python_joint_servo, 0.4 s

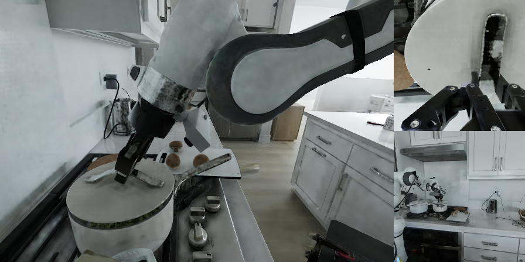R joints 19 6 20 -111 -3 142 2, 543 426 187, 35 28 -89, -61 79 0, 22. Camera 225 584 408, 61 -71 -35, -75 -66 5
arm.servo_j([0.334, 0.097, 0.341, -1.930, -0.059, 2.484, 0.028])
arm.gripper.move(0.022)

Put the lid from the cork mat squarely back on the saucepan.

arm.servo_j([0.339, 0.071, 0.339, -1.966, -0.066, 2.520, 0.067])
arm.gripper.move(0.000)
